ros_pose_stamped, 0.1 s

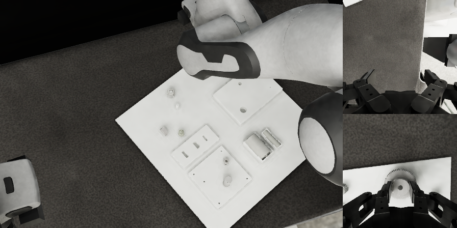R 639 -208 48, 1 0 -100, 27 -96 0, 31. L 322 256 310, -3 -2 -100, -100 -3 3, 85. Camera 163 41 1033, 34 -11 -93, -30 -95 0
right_pose: {position: {x: 0.6388, y: -0.2075, z: 0.0476}, orientation: {x: 0.991, y: 0.135, z: 0.005, w: 0.001}}
right_gripper: {position: 0.0308}
left_pose: {position: {x: 0.3218, y: 0.2557, z: 0.3099}, orientation: {x: 0.719, y: -0.695, z: -0.003, w: 0.019}}
left_gripper: {position: 0.0849}

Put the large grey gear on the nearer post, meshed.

right_pose: {position: {x: 0.5957, y: -0.1612, z: 0.0752}, orientation: {x: 0.990, y: 0.135, z: 0.031, w: -0.004}}
right_gripper: {position: 0.0003}
